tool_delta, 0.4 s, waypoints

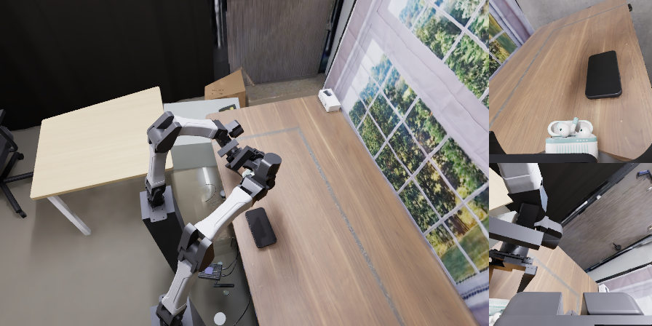R 71 914 719, -19 23 96, 62 -73 30, 0. L 14 1102 771, 59 38 -71, -80 40 -45, 57. Camera 1197, 0 80 59, 100 0 0

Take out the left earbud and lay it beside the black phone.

R480475508506497508500 L502496499501500502459
